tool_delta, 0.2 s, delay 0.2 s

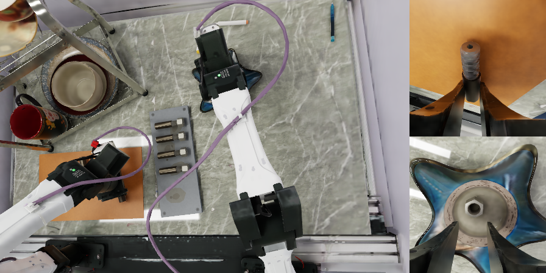R -48 648 228, -15 86 48, 93 -4 36, 39. L -366 689 -94, -20 98 -6, 94 21 29, 20. Camera 707, -14 98 10, 99 14 0

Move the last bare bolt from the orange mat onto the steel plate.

R500500500500500500499 L500500498500500499480
